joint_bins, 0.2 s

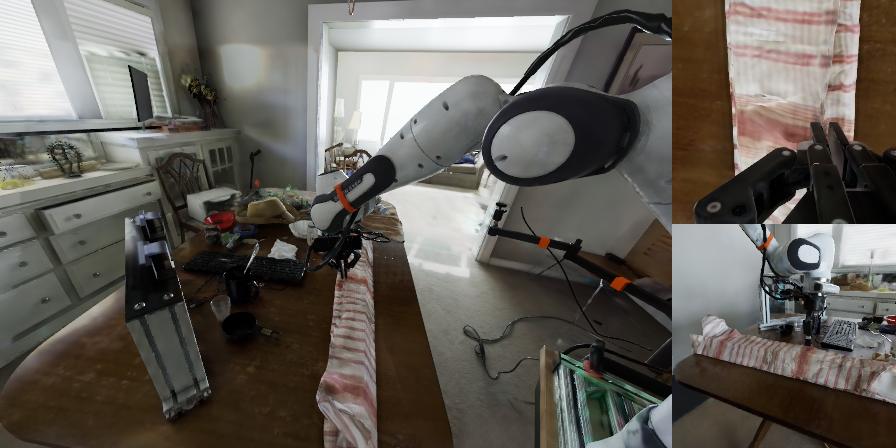R joints 0 47 -10 -87 1 124 49, 644 -119 89, -21 -9 -97, 82 52 -22, 9. Camera 300 412 588, 54 -72 -44, -78 -63 7

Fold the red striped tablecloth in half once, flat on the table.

128 139 129 139 128 127 130 0
